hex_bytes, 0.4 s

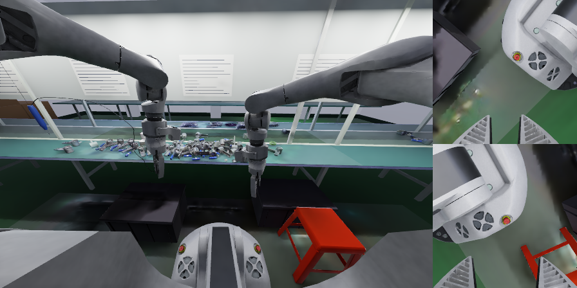R 191 465 428, 12 99 -7, 50 0 87, 70. L -252 368 428, -11 99 -9, 64 0 -77, 30. Base. Camera 580, 0 46 89, 100 0 0

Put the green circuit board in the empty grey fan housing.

8008008008008008006B2800800800800800800C0B9097FD800
